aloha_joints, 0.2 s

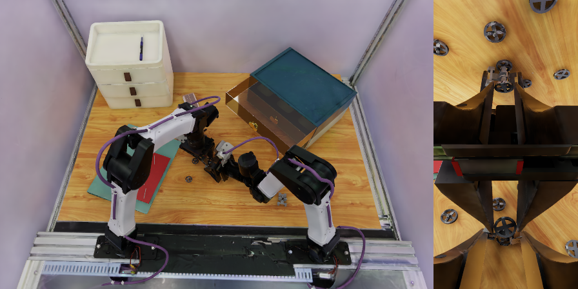R joints 45 116 35 67 -14 -4, 295 47 30, 49 84 -23, 87 -50 1, 45. L joints -34 117 90 -62 0 -94, 307 61 49, 1 0 -100, 87 -50 1, 24. Camera -164 1 957, 51 2 -86, 3 -100 -1
[-0.585, 2.043, 1.567, -1.077, -0.007, -1.633, 0.28, 0.789, 2.028, 0.615, 1.170, -0.245, -0.065, 0.52]

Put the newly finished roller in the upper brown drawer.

[-0.585, 2.043, 1.567, -1.077, -0.006, -1.633, 0.20, 0.789, 2.028, 0.615, 1.170, -0.245, -0.065, 0.45]
